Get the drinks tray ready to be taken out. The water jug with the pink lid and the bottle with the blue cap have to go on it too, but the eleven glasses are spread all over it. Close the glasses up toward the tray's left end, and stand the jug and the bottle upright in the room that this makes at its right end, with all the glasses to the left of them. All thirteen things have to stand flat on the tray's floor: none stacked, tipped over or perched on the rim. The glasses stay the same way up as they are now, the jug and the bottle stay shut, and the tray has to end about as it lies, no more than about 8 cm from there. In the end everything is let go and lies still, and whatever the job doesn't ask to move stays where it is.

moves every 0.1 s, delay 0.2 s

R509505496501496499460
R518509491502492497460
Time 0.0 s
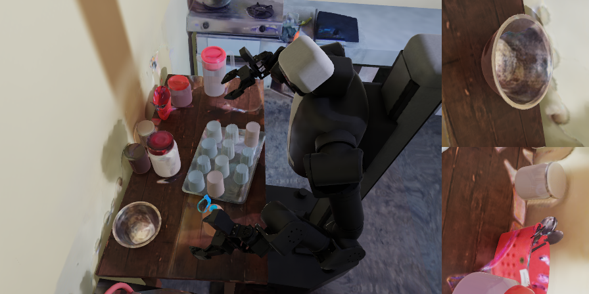C553 R498738512419558491488498599093e614730483 L475742345427559533540499592092e592730337

R527516489503489495460
R530517487504486495463
R525515492502490496479e533480511
R526515493503489495488e533477516
R531517491505485494500
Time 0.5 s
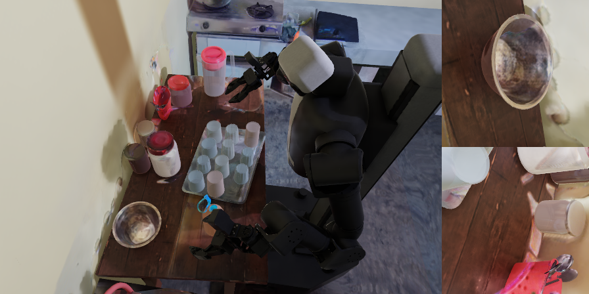C553 R507742506424562479470495595044e624725483 L475742345427559533540499592092e592730337

R523514493503491495500
R521513494502491495500
R524513489504485495500e521475521
R528516490505483494500e522470527
R529517491505483493500
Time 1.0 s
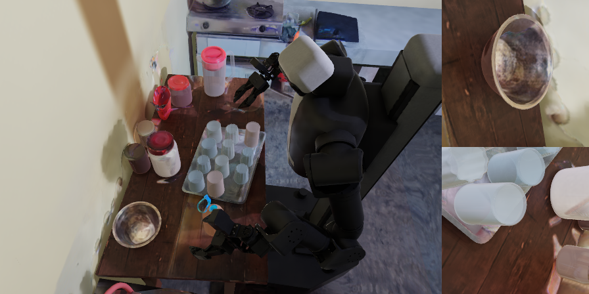C553 R518748500434568467450493586036e636716489 L475742345427559533540499592092e592730337

R526515492504483493500
R523513493504483493500
R513508497503490496500
R511507497503490496500
R513507495504487496500
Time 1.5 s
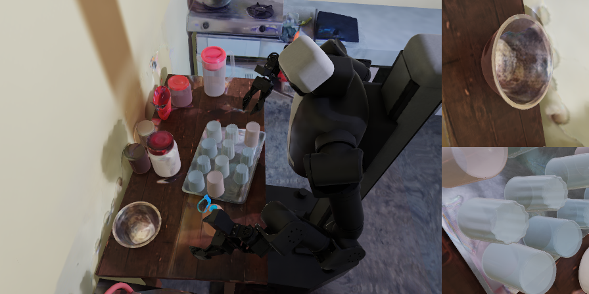C553 R530754495453576456426493567036e642705500 L475742345427559533540499592092e592730337

R511506497503489496500
R510506497502490496500
R508506497503489496500
R508505497503490497500
R505503498502493498500
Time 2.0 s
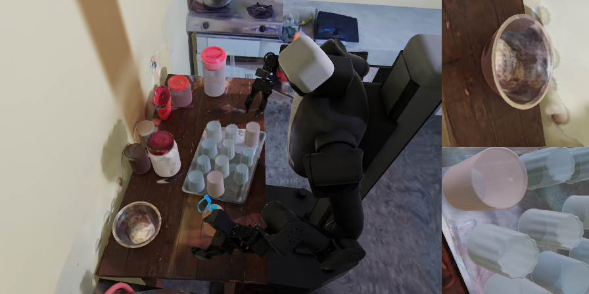C553 R535757493467581452414495551036e640701508 L475742345427559533540499592092e592730337

R505504499502493497500
R506504499502490497500
R505503498503489497500
R503502499502493497500
R502502499502493497500
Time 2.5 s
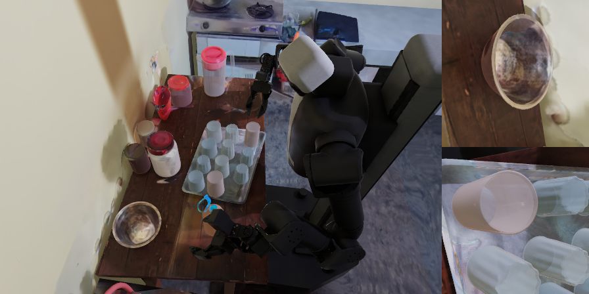C553 R538758492479584451407497536036e637698515 L475742345427559533540499592092e592730337

R503502500502491497500
R502501500501494499500
hold
hold
hold
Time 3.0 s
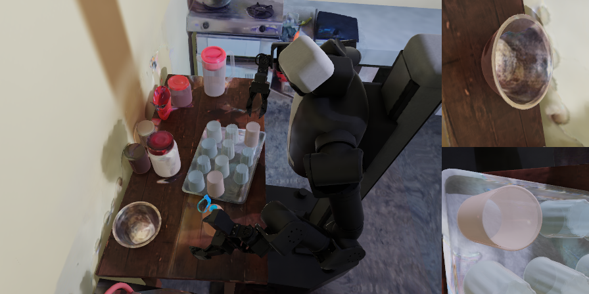C553 R539759492487586451403500525036e632697520 L475742345427559533540499592092e592730337

R500512497
R501524493
R502530489500501499500
R501530488
R499526484
R497522481
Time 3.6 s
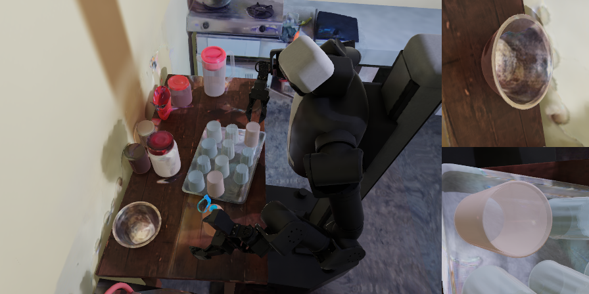C553 R539768489487586452403500526036e632698520 L475742345427559533540499592092e592730337

R494512476
R493504474
R492498471
R492498470
R491498467
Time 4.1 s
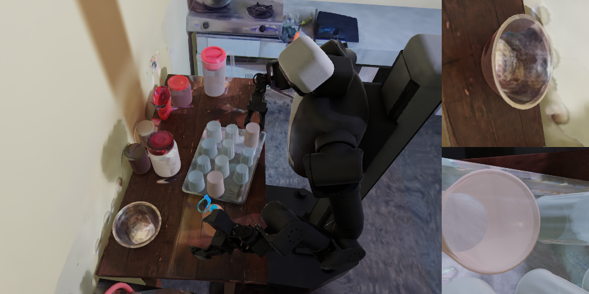C553 R537776479487587452404501527036e628702520 L475742345427559533540499592092e592730337

R490498466
R490498464
R490498464
R490498461
R490497460
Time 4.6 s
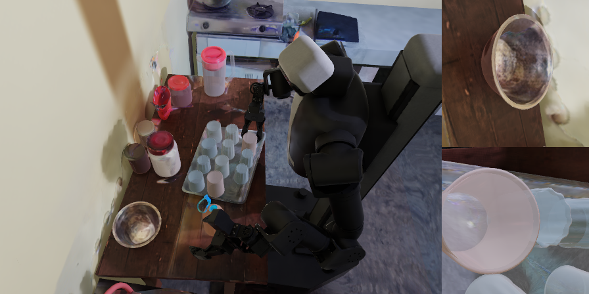C553 R533776465487587452404501527036e621708519 L475742345427559533540499592092e592730337

R491497462
R492498464
R492498468
R493498471
R494499475
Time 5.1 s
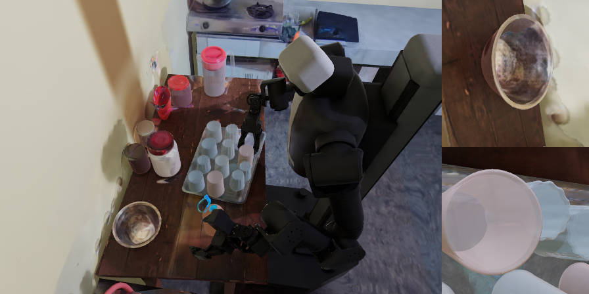C553 R528776447487587452404500527037e609718514 L475742345427559533540499592092e592730337

R495499476
R499494493
R503488509
R502479528
R501473537
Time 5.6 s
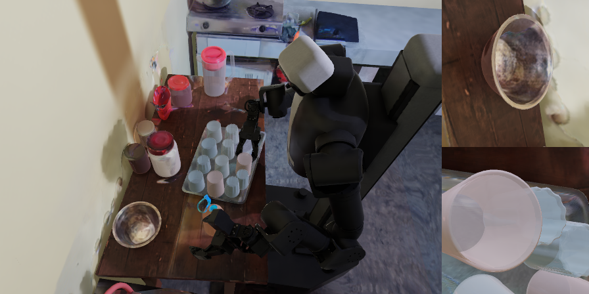C553 R526775438487586451403501526037e603723510 L475742345427559533540499592092e592730337

R496470542
R494470543
R492469544
R492469544
R493475536
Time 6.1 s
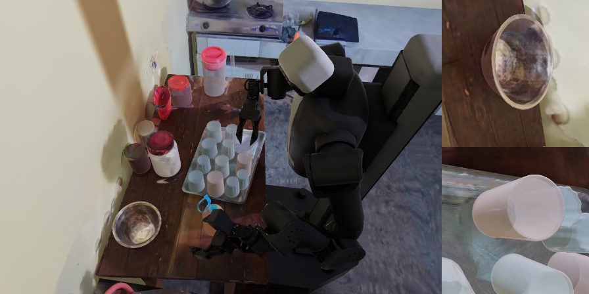C553 R526762455488586450403501525036e607715519 L475742345427559533540499592092e592730337

R494482527
R497491514e499491509
R499498506e499493507
R501500503
hold
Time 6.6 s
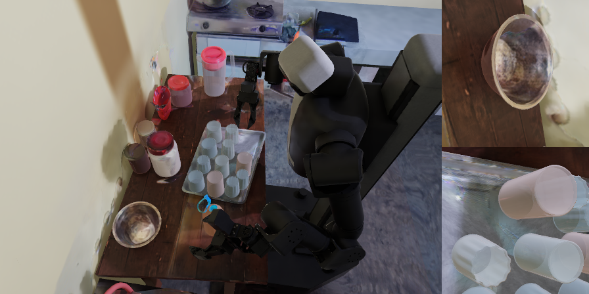C553 R524751469487586451403500526036e609709524 L475742345427559533540499592092e592730337

hold
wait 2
R497503511
R495507523
R493512533
R492513535e504489508
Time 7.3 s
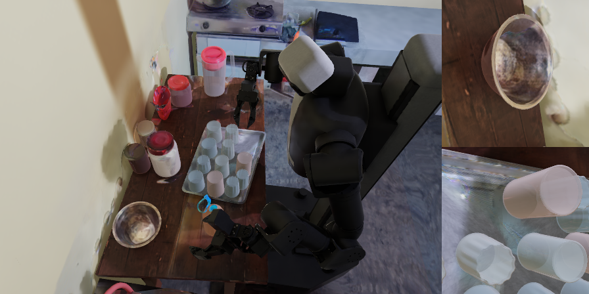C553 R524751471487586451403500525036e610708525 L475742345427559533540499592092e592730337

R492513534e501487511
R490516533
R488520530501500499500
R489517524
R487522513
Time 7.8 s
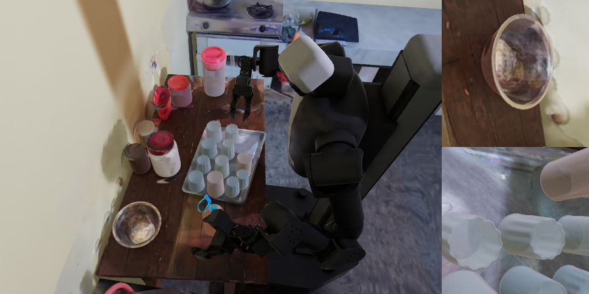C553 R519759488488586451403500525036e611705527 L475742345427559533540499592092e592730337

R484529504
R489531495
R494529488
R499519479
R502510475
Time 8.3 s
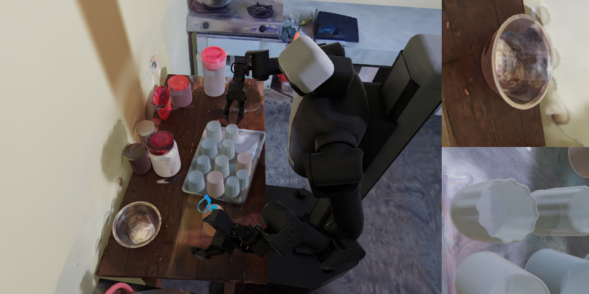C553 R513771491488587452403500525036e606707527 L475742345427559533540499592092e592730337

R501503472
R501501470
R501499467
R502499465
R503499463
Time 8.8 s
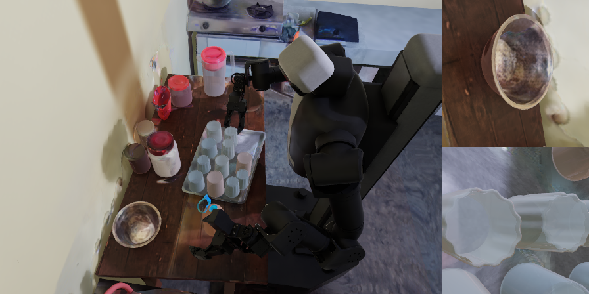C553 R514775479488587452403501526036e605711524 L475742345427559533540499592092e592730337

R504499462
R504499462
R504499462
R503499464
R503499468
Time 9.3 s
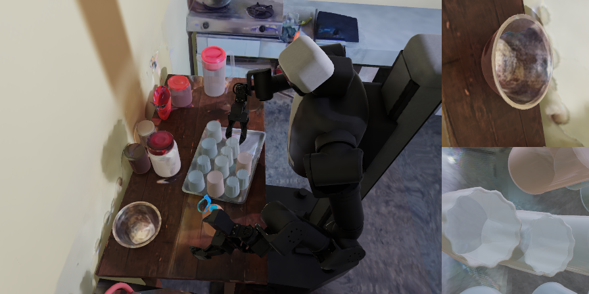C553 R515775465488587453403500526036e602715520 L475742345427559533540499592092e592730337

R502499473
R502499474
R502493492
R502487508
R497480526
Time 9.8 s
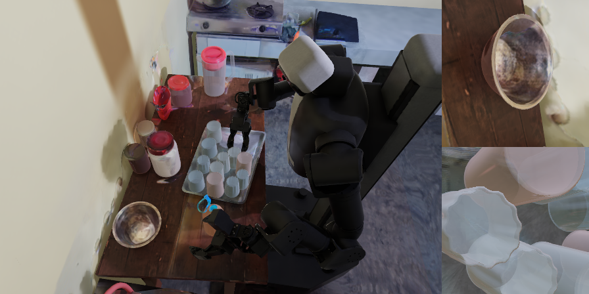C553 R517776451488587453403501526036e599720516 L475742345427559533540499592092e592730337

R491475535
R482471540
R478471540
R475471540
R475471539
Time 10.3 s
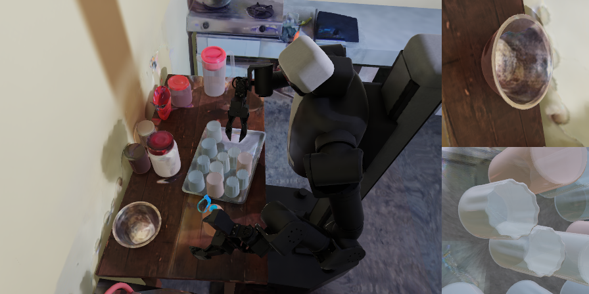C553 R514764464489587451403501524036e598714522 L475742345427559533540499592092e592730337

R480476531
R484482524e490483516
R492491512e495487512
R495497508
hold
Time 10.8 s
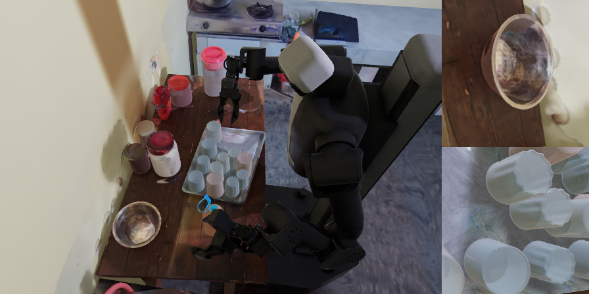C553 R505753478488587451403501525036e593709528 L475742345427559533540499592092e592730337

hold
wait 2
R496504511
R493507522
R490512530
R488515532
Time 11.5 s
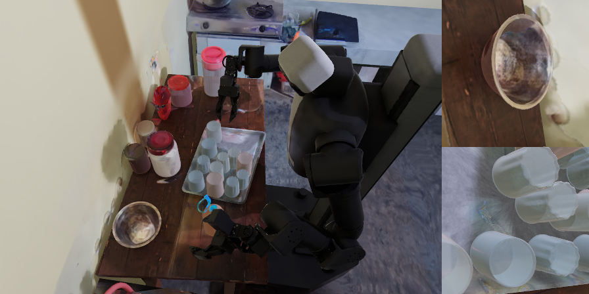C553 R504753481488587452403500524036e592707530 L475742345427559533540499592092e592730337

R489514530e497490508
R485517525e492492506
R482523521
R489517510
R488519499
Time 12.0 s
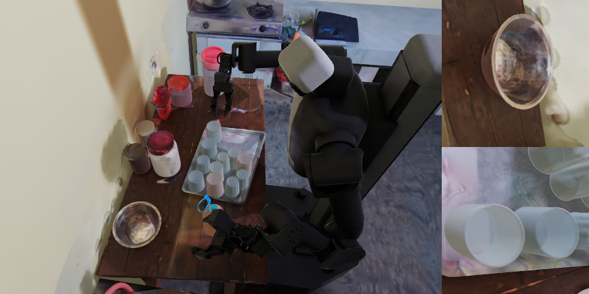C553 R497761495488587452403500524036e590705531 L475742345427559533540499592092e592730337

R484526491
R490520492
R497516489
R499519486
R505515477
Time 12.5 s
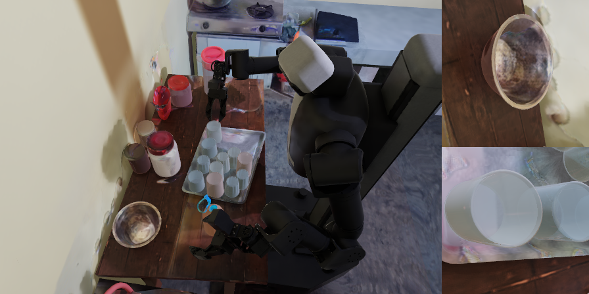C553 R491770495488587452403500525036e585708528 L475742345427559533540499592092e592730337

R509507475
R512502473
R515501472
R511501469
R507501466
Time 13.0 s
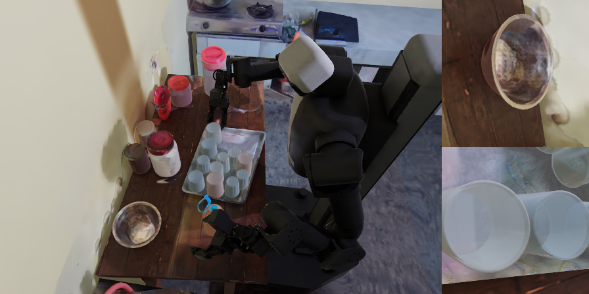C553 R494775485487587452403500526036e586712525 L475742345427559533540499592092e592730337

R504501463
R501499462
R499499462
R499499463
R500499467
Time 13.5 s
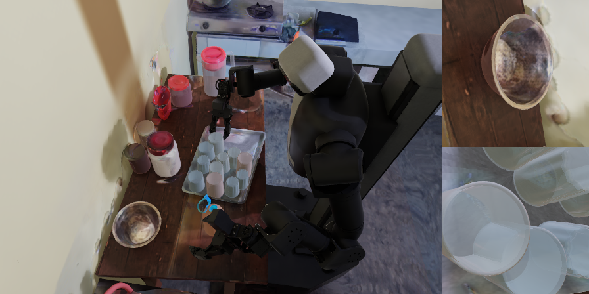C553 R497775469488587452403501526036e585716521 L475742345427559533540499592092e592730337

R501499470
R501499474
R501499475
R504493491
R506487508
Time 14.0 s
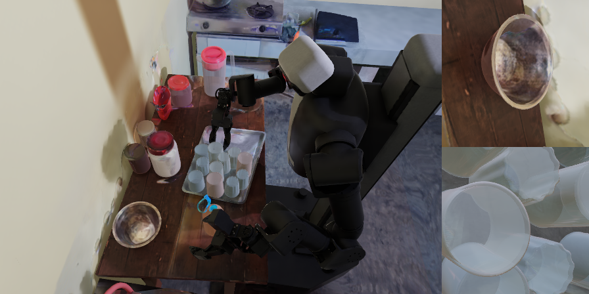C553 R496775457488587453403500526036e582720516 L475742345427559533540499592092e592730337

R507480528499503501500
R507476537498505501500
R508473541498507500500
R507471543498509501500
R507471543498510501500
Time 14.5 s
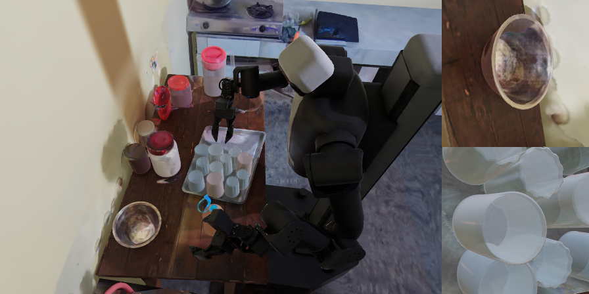C553 R500767464485586450404501529036e587716520 L475742345427559533540499592092e592730337

R508472544498510501500
R506477535498508501500
R505483526498506500500
R503492512
R501498505
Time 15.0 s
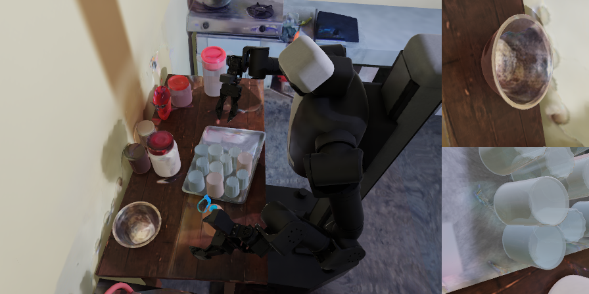C553 R503753483477583449410501543036e598711525 L475742345427559533540499592092e592730337

hold
hold
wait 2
R503497512500502500508 L505501501500504500500
R506494524499505501508 L510503503500507500500
R508492534498508501507 L515506501500509500500
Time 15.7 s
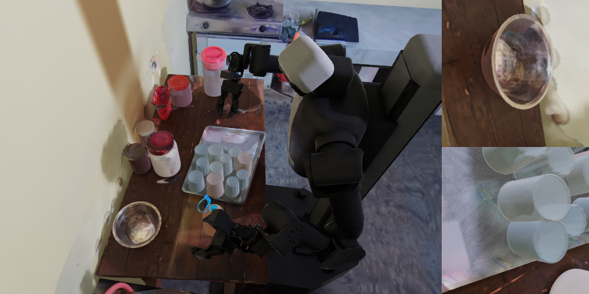C553 R503752486476583449411501545037e600711525 L475742346427559534541499591092e593730336

R509493535497508500500 L517506502500510500500
R508492537498508500500 L517507500500509499500
R505495525498506500500e512492503 L511505500500506499500e514489487
R506495524498506500500e512491504 L511505500500506500500e515488484
R508494531499507500500 L514505499499509500500
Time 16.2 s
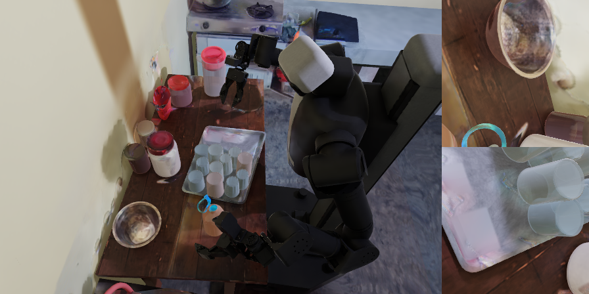C553 R507748501469581449416502554044e608710524 L482743348433558546556499583092e601727334

R509492537498508500500 L517507499499510500500
R506495525498506500500 L511505500500507500500
R506495526499506501500 L511506500500506499500
R508493530498507501500e511490504 L513504502500508500500e511487485
R509492536497509500500e512487506 L515505502500509500500e512484483
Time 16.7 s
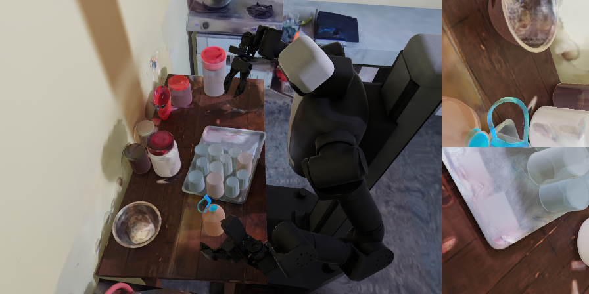C553 R510745515464579450422504563044e613707525 L488745349440558555567499574092e607721328

R507495527499506500500 L511506498499506499500
R506495526499505500500 L509505500500505499500
R508493530498506500500 L508503502500506500500
R509492536498508501500 L509504502500506500500
R506494525498506501500e507489505 L506503500500504500500e504491490
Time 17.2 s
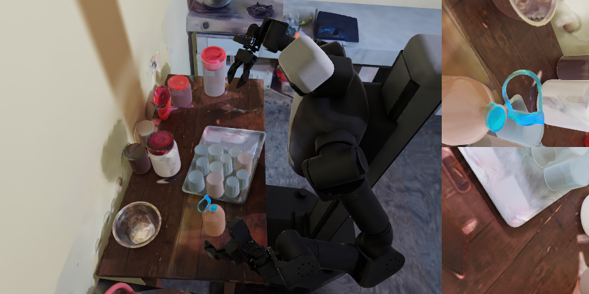C553 R514741529458577452429506571044e616704526 L493746351447558562576500565092e610717323

R506494524498506500500e507486507 L507506504500506500500e502491488
R509493532499507499500 L508509506499509500500
R510492536498508500500 L509511510500510499500
R506494525498506501500 L506508507500507499500
R506494525498506501500 L504509509500506500500
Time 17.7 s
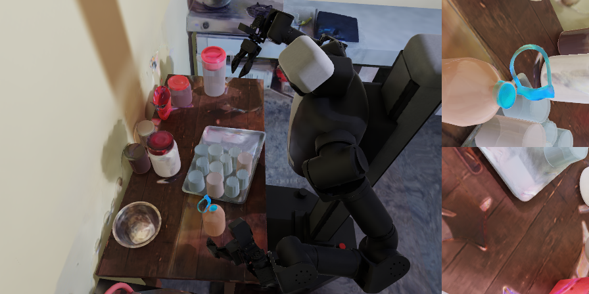C553 R517738542453575454437508577044e618700527 L496748353453557567582500557092e611714320

R508492530498507500500e503486508 L502510512500507500500
R506493525499505500500e504484508 L501509510500506500500
R506495526499506500500 L500504504
R507495531498508500500
R507493533498508501500
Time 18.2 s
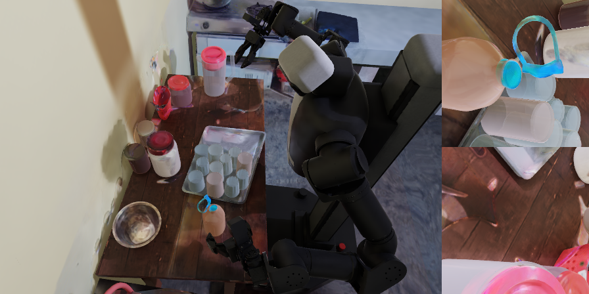C553 R521734556447573457446510584044e619696530 L498753357461557572588501547092e608714317

R502494531497508501500
R500497529497509501500e496488508
R499498526498508501500e497488508
R501500521499506499500
R500500516498505500500
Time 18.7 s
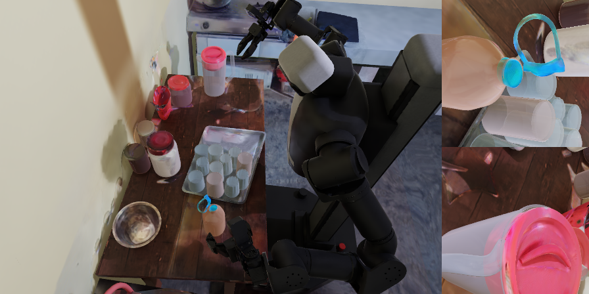C553 R523732571440570462458513590044e617693533 L498753357462557573589501546092e608714317

R499499510499503500500
R497502507499503500500
R495502507499503500500
R496503506499504500500
R496502505499503500500
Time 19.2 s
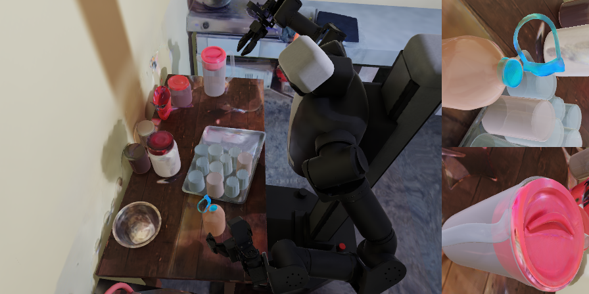C553 R523732578437569465465516592044e615691535 L498753357462557573589501546092e608714317

R496502504499502500500
R496503505499502500500
R496502505500502500500
R497502504500502500500
R498501502
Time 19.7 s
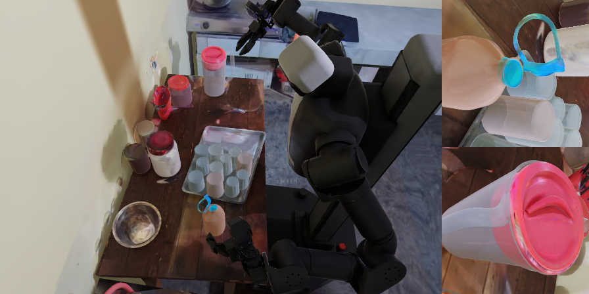C553 R521733580436569466469517594044e614691535 L498753357462557573589501546092e608714317

hold
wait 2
L495507508
L491515515
L488519522
L488519522
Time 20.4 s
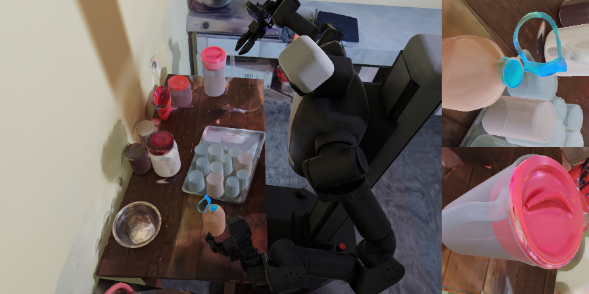C553 R520733581435569467471517594044e613691535 L497755359462558572589501546092e607714317

L492512516
L493511513
L492511512
L494510512
L495507508
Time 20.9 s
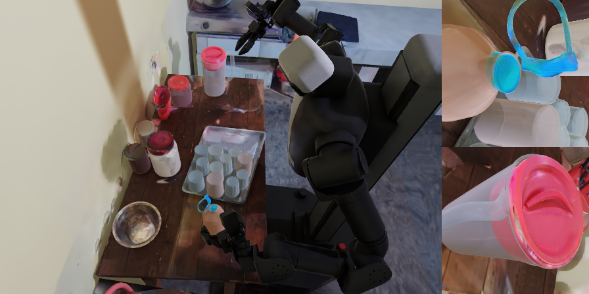C553 R520733581435569467471517594044e613691535 L492762368462557573589501546092e602718318

L495506507
L496505506
L497504505
L497504503
L496504503
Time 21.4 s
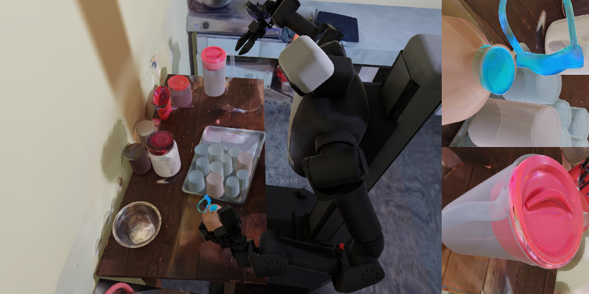C553 R520733581435569467471517594044e613691535 L490765372462557573589501545092e600720319

L496505504
L496504504
L498503502
hold
hold
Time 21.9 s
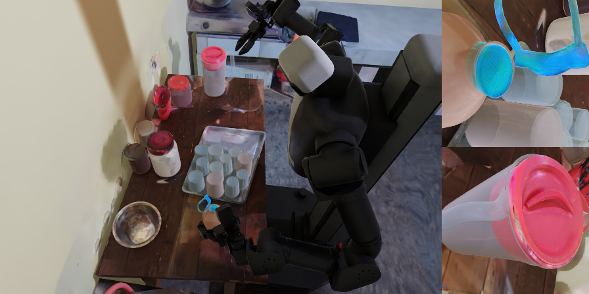C553 R520733581435569467471517594044e613691535 L489767374463557573589500545092e599721320

hold
hold
hold
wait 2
L500500500501499499460
L500500499501500499460
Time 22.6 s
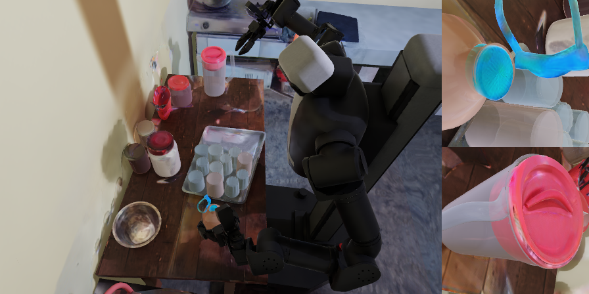C553 R520733581435569467471517594044e613691535 L489767374462557573589501546092e598721320

L499499500500500500460
L499499500500500500460
L499490501500500500460
L499481502500500500460
L498465506
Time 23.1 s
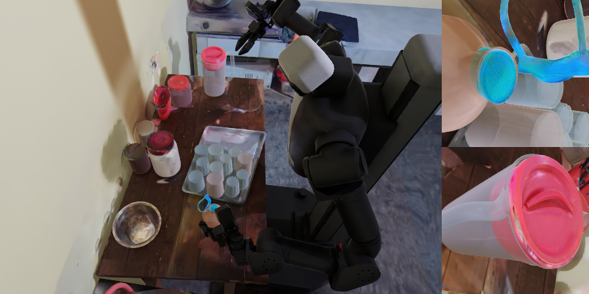C553 R520733581435569467471517594044e613691535 L489767374462557573588499547072e598721320

L497457510
L495452516
L495453521500502501490
L494455527500503502490
L493457531501503502490
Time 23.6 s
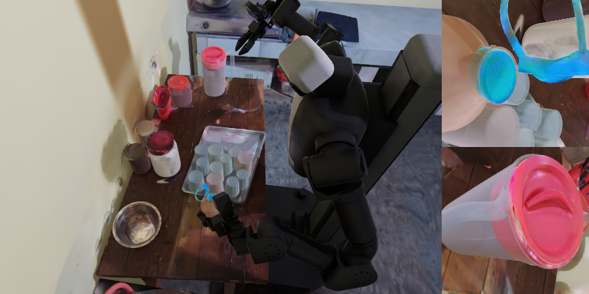C553 R520733581435569467471517594044e613691535 L487750378462558572588499547072e593721318

L494468527501503501490
L494476522
L497488512
L499494506
hold
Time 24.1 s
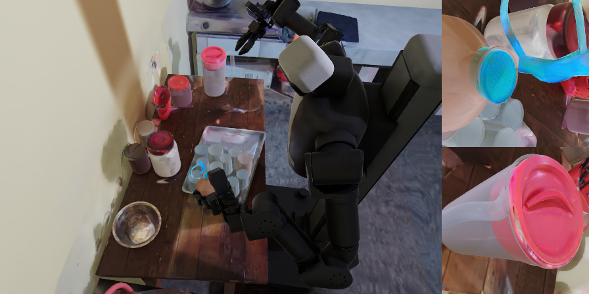C553 R520733581435569467471517594044e613691535 L485735389464558573589499545072e579724317

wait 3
L500497510
L499495520500501501490
L500493531
L500493536500503500490
L501492539501504500490
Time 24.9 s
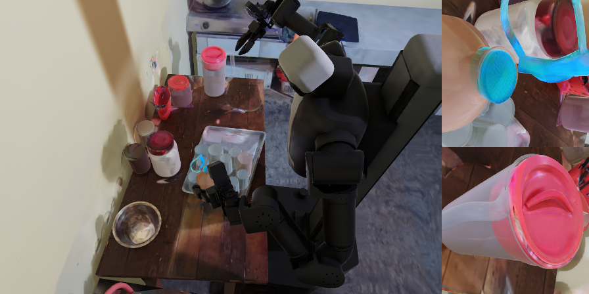C553 R520733581435569467471517594044e613691535 L484734395464557573590500545072e574725319

L500493539501503501490
L501495539
L502494540500503501490
L502495528500503501490
L502497527
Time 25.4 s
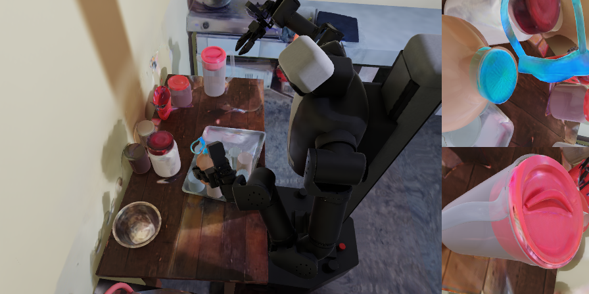C553 R520733581435569467471517594044e613691535 L484732413466557574591500542072e561728326

L501500532500502500490
L504498540501504500490
L502499526
L503500526
L502502531500501500490
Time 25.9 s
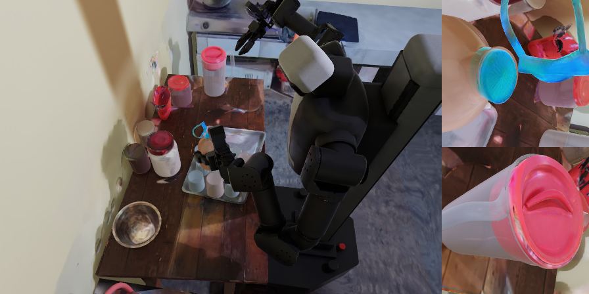C553 R520733581435569467471517594044e613691535 L485731428469557576593500538072e551729336

L505501540500503499490
L503500527
L503500526500502500490
L502502531500502500490
L505502539
